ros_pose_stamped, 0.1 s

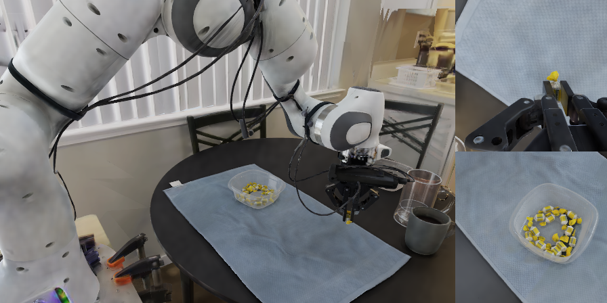R 681 -139 83, 2 -3 -100, -60 80 -3, 13. Camera 25 -525 572, 52 76 -40, 83 -56 0
pose: {position: {x: 0.6808, y: -0.1391, z: 0.0826}, orientation: {x: -0.314, y: 0.949, z: -0.017, w: 0.003}}
gripper: {position: 0.0135}

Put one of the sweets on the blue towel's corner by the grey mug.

pose: {position: {x: 0.7017, y: -0.2062, z: 0.0581}, orientation: {x: -0.299, y: 0.954, z: -0.001, w: -0.002}}
gripper: {position: 0.0001}
